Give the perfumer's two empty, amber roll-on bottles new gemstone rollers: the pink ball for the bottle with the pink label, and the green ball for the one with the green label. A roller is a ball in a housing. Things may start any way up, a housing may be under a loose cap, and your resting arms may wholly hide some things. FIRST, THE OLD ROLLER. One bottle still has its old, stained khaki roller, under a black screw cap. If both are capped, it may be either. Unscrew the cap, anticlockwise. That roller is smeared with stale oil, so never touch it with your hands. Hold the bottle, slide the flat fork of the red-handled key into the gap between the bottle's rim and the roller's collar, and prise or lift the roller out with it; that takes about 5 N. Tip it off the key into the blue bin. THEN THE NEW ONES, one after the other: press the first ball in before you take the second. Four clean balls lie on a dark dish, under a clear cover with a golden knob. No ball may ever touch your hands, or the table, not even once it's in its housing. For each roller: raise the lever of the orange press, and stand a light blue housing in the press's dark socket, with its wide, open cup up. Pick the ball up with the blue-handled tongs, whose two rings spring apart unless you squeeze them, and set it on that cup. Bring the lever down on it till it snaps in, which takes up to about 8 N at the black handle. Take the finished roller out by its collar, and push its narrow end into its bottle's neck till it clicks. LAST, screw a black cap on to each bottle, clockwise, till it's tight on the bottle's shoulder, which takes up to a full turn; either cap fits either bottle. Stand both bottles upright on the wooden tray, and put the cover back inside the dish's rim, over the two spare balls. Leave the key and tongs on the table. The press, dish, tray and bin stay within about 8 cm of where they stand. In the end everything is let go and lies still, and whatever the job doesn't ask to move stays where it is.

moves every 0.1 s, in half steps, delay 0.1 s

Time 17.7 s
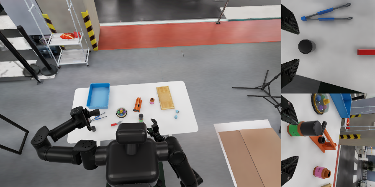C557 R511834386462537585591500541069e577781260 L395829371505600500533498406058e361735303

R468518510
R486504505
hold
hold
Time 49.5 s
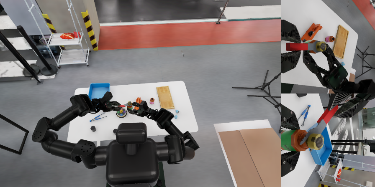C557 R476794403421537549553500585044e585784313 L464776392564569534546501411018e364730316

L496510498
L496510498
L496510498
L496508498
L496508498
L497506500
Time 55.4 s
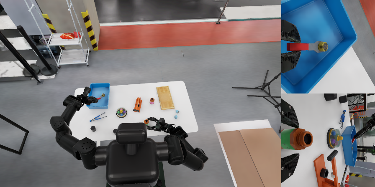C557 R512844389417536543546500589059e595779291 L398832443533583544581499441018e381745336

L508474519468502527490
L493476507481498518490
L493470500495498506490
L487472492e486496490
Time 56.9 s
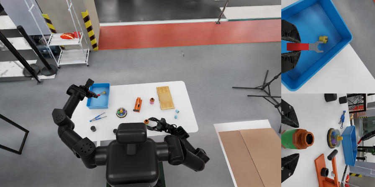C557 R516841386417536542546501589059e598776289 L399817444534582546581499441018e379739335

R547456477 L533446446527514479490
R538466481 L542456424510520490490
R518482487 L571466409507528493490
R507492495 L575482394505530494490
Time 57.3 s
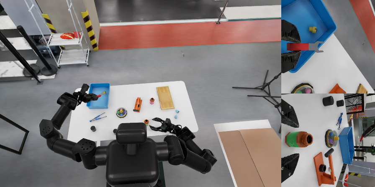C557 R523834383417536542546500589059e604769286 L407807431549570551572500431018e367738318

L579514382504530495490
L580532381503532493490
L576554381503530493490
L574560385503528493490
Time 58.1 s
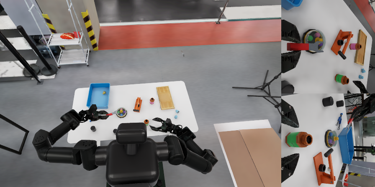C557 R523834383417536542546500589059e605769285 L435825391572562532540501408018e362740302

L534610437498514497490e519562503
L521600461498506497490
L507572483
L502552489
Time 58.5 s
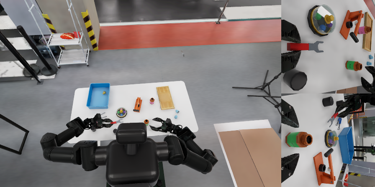C557 R523834383417536542546500589059e605769285 L440844382575561526533500406018e365749303

L500524497498500501517
L500512497498500501517
L500504497500500500515
L502502499500500500507
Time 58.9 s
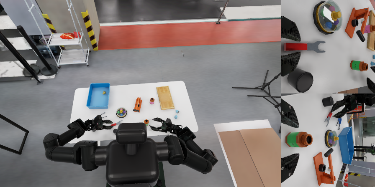C557 R523834383417536542546500589059e605769285 L440846382575561526534500406031e366751304

hold
L500504497
hold
hold
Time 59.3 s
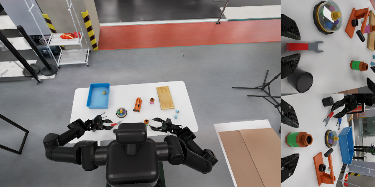C557 R523834383417536542546500589059e605769285 L440847382574561526534499406033e366751304

hold
hold
R500482490499498498460 L494480499
R501464480498496497460 L489460495
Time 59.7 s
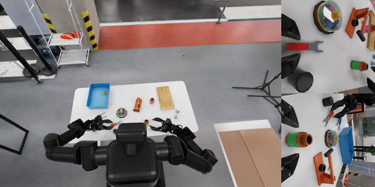C557 R523833382417536542546501589053e607766286 L440846382575561526534499406033e365749303

R489438481498490494460 L483432500502498499474
R480422485496486491467 L483412500502496496474
R457446532498482487479 L515418514506484491480
R439482574497478485490 L549432529508472487493
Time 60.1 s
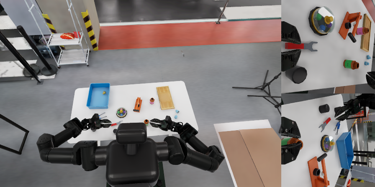C557 R520823381417544533538501593000e610761292 L437832383574559532540500408007e363744300

R431508607499482488500 L593452535511458478500
R434524619500486490500 L610466543514446475500
R438546614500488493500 L627490536516442474500
R444552615501490494500 L630504536519442475500
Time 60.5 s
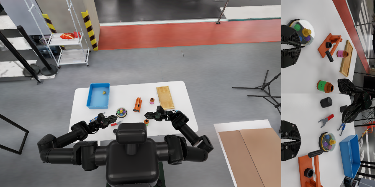C557 R508828401417551523527500596000e599772311 L456824395562542566572503431003e367752300

R451560605499494496500 L629526535520444476500
R455562600499494496500 L624540538522444480500e639672508
R467550574 L612562534521450485500e669662494
R477534555500498497500 L594574534518452487500
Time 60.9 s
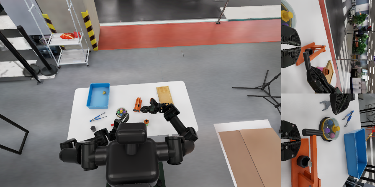C557 R499840419418553519522500597000e583779328 L480830403535520591593500464003e389778304

R491518528 L560570527511464495500
R495506511 L540554516508476497500
L508530511503488500500
L502514503
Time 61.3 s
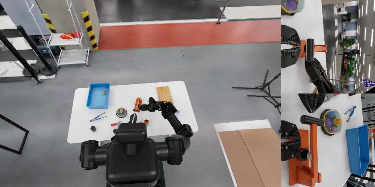C557 R498843423418554519522500597000e577779333 L490840407518513597598499482003e413792304

L493502505
L496498505
L498498504
L498498504
L497498502
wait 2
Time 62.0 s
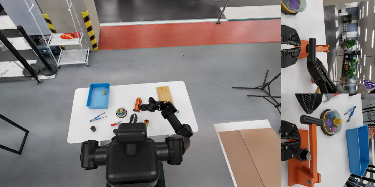C557 R498843423418554519522500598000e577779333 L489840407518514597598500482003e414793304

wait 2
R491508501
R483516504
R478522503
R479522505
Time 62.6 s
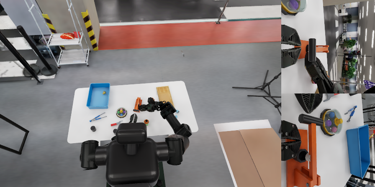C557 R495845423418554519522499598000e574779334 L489840407518514597598500482003e414793304

R488520504 L506502523
R497516502 L509502545
R507520495496502498500 L511500558
R511528485494502495500 L510500556
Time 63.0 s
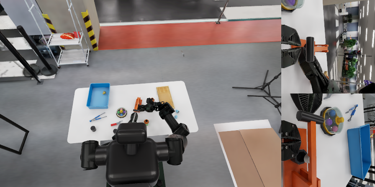C557 R493847424418553519522499598000e571780335 L491841414518514597598499482003e417793307

R516538477491502494500 L505494535
R520548469490502492500 L501484516
R524558464489502491500 L503478508502500499500
R526566457486500490500 L506472508
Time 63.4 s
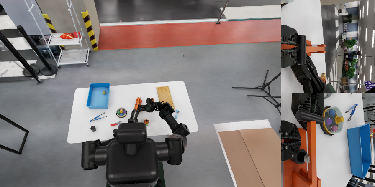C557 R493847424418553519522499597000e572780335 L492839419518514597598500482003e419792310

R526566457486500490500 L508464511503500498500
R526564460488500489500 L509458516504502495500
R524564461488500489500 L505456514496500498500
R526564460488502489500 L501456509488500501500
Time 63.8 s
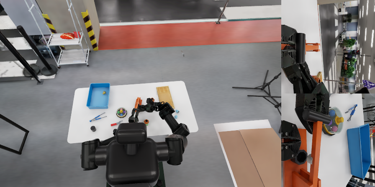C557 R493847424417553519522500598000e572780335 L493834420518516597598499482003e416791311

R526564460488502489500 L503448508488500501500
R524564461488500489500 L503448508488500501500
R524564461486500490500 L502450510488500501500
R526564460486500490500 L502448513488500501500
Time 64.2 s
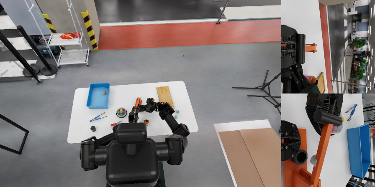C557 R493847424417553519522499597000e572780335 L493827421518527595598498482003e411789314

R526564460486500488500 L501450516488500501500
R524564461486500488500 L503448518488500501500
R524564461488500489500 L502450520487500502500
R525564463488500489500 L503450522488500504500
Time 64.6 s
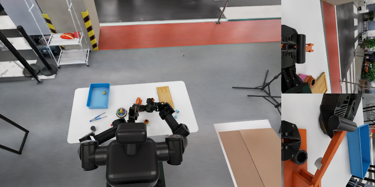C557 R493847424417553519522500597000e572780335 L493821423518539590598498482003e409786320

R525564463488500489500 L502450528490500502500
R524564461486500488500 L505452528488500501500
R524564461486500488500 L503454529487500502500
R525564463486500488500 L503454532487500502500
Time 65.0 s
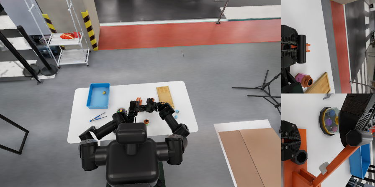C557 R493847424417553519522499597000e572780335 L494815426517550585598499481003e411782327

R525564463488500489500 L502456535487498502500e530482540
R524564461488500489500 L502462535488498504500e532482539
R521550471489500491500 L499486516491498501500
R517538479492500491500 L493510497
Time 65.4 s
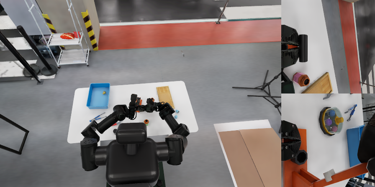C557 R493847424417553519522499598000e572780335 L495810430516558580598499481003e415780333

R510520490495500493500 L492532481497500502500
R502500503499500496500 L493540473493500505500
R502492503 L499526481
R504482502 L501512492
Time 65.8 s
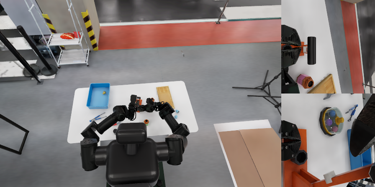C557 R493847424418555518522500598000e572780335 L493814427515560578598500482003e414780332

R504484502 L502504496
R501492502 L502504496
L502504496
L502504496
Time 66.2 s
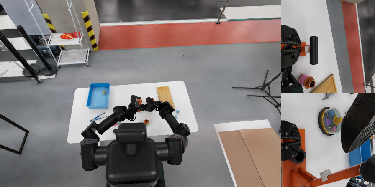C557 R493845424418555518522500598000e573779335 L493815427514560578598500482003e414780331

L502502499
L502502499
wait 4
R519488496 L496486483
R538476491 L492472464
R576460483498494487540 L485458447499504498540
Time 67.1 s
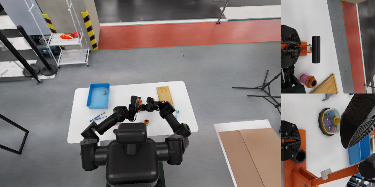C557 R497843423419555519522500598000e578777334 L493813423514561578598500482003e412780330

R598450473494486475540 L479452439499504498540
R615448473498474455540 L445478456496516501533
R621454471499464440530 L419508471490528502516
R625462469502460433518 L376534489487530509506
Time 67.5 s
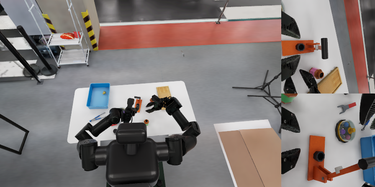C557 R520835416437578503506501600045e591768334 L484810413524565572595499470042e400776325

R626470468505460433510 L373542489486536507500
R629482464509460433500 L370556488485536510500
R631486465514460432500 L371562490488532514500
R629492461518460431500 L405554490490522510500e453462472
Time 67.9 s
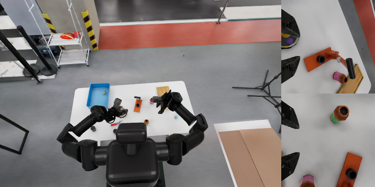C557 R549831409482598497478499597054e600755335 L461821410538573557584499445044e380765319

R629498461522460434500 L435544491493514507500e476480480
R622508459523462438500 L472522495497508502500
R621516457525464441500 L486508500
R588524458517472459500
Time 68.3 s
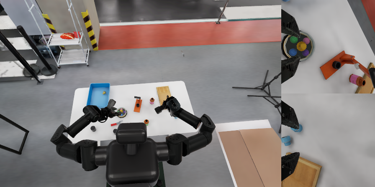C557 R576831404527595518452497588054e609748329 L453827408539576551580500440044e376760316

R560526463511480473500 L497498502
R527512483505490487500
R508508487
hold
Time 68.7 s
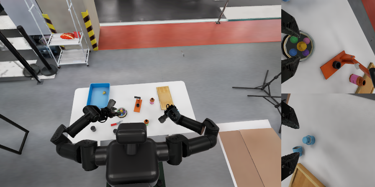C557 R583834400536590525444499583054e612746323 L453827408539576552580500440044e375760316

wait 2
R505520504
R511540505
R519562506
R523570508
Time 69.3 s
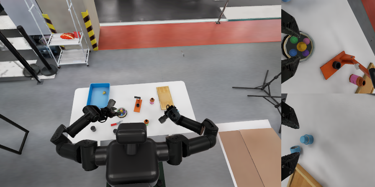C557 R585840401535590526444498583054e611748324 L453827409539576552580500440044e375760316

R523562508
R521550510
R512528506499500498460
R506512501499500498460
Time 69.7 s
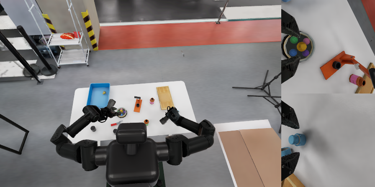C557 R589849403536590525444499583047e609752325 L453827409539576552580500440044e375760316

R500504500500500500460
R502502499500500500472
R500502497500500500472
R500502497500500500472
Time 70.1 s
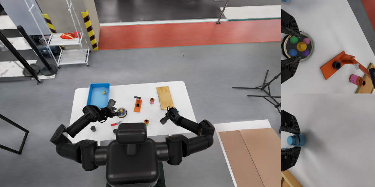C557 R589850403536590526444499583029e609752325 L453827409539576552580500440044e375760316

R500484497
R499464498
R491444508493508515490
R481436518485514527490
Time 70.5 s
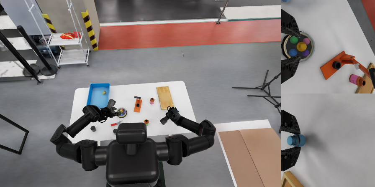C557 R587846401533592520446501584029e610750325 L453827409539576552580500440044e375760316

R477448533483524541490
R472474529478530552490
R460488516475538569490
R445490502472546583490
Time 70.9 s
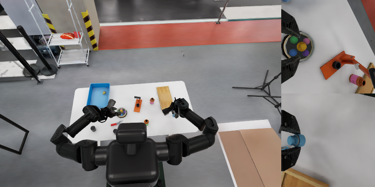C557 R578840403495600499464499593029e610747326 L453827409539576552580500440044e375760316

R445494484477550589490
R443502471484550592490
R452508453491542582490
R459512441496538571490
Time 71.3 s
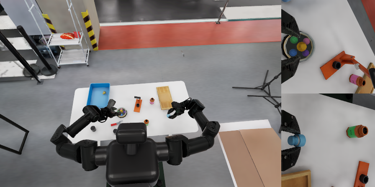C557 R564838398434575500497498600029e610752322 L453827409539576552580500440044e375760316

R466532444498528553490
R477554450498518536490
R485550474500510517490
R499542491499504506490
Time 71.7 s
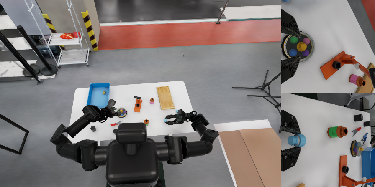C557 R557846389416554510512500599029e608761316 L453827409539576552580500440044e375760316

R502518503501500502517
R500506507500500500517
R502500506502500499515
R499496506502500499507
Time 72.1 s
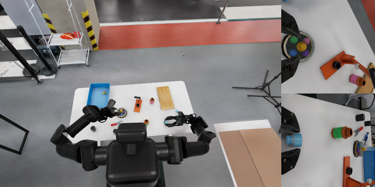C557 R558848389416553510512500599043e605764317 L453827409539576552580500440044e375760316

R500496503
R498498501
R501500502
hold
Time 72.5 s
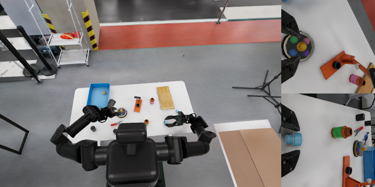C557 R558848389416553510512500599044e605764317 L453827409539576552580500440044e375760316

hold
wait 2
R500480503
R500460503
R503442522499500491511
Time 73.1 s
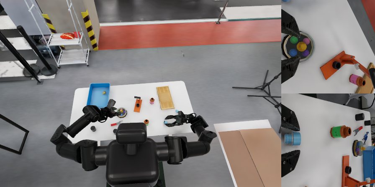C557 R558844390416554511513499599044e608760316 L453827409539576552580500440044e375760316

R504436537497500485511
R502414567498498470508
R506406581496498456500
R495406569499496442500
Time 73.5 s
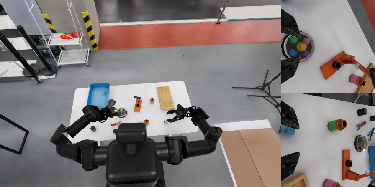C557 R561832400430571508514502599054e613749318 L453827409539576552580500440044e375760316

R491440536501496460500
R482448520497496458500
R501478509495500465500
R475472496499496457500
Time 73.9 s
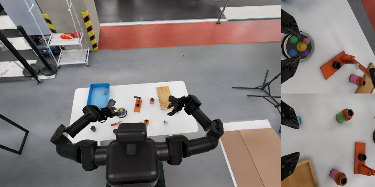C557 R560822407455589507513499599054e613743324 L453827409539576552580500440044e375760316

R493502466491500435500
R462520434492494442500
R462546414493494451500
R476552417492496467500
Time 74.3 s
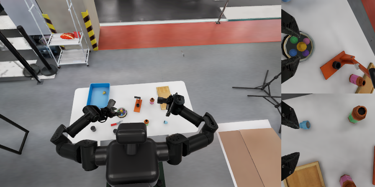C557 R560826397497600503514498599054e608746332 L453827409539576552580500440044e375760316

R480542436495496482500
R497520471499498491500
R494508485
hold
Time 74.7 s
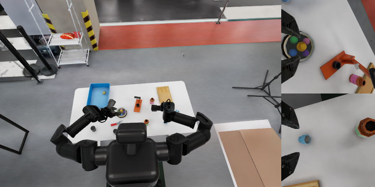C557 R558831389505600501512499599054e605749335 L453827409539576552580500440044e375760316

hold
R498502497
R498502497
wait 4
R503520498
R507540495
R509564492
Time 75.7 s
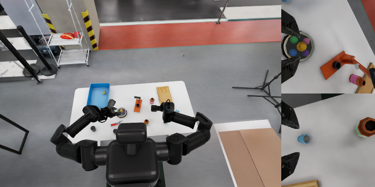C557 R558835389505600501511498599054e605750334 L453827409539576552580500440044e375760316

R509574492
R508568490
R507556493
R503532498497500500460
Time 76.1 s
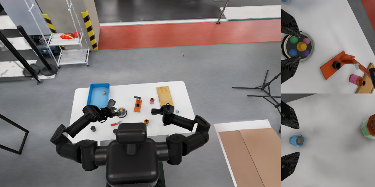C557 R559847388505600501511498599054e603755332 L453827409539576552580500440044e375760316

R503514498497500500460
R503504500500500500460
R503502500500500500472
R503502500500500500472
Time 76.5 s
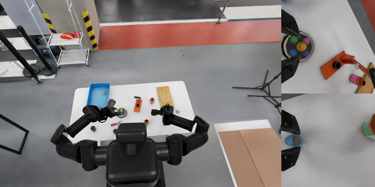C557 R559849388505600500511499599029e603756332 L453827409539576552580500440044e375760316

R502502499500500500472
R502502499
R502500499
R502482499
R502464499
R482444523502506510490
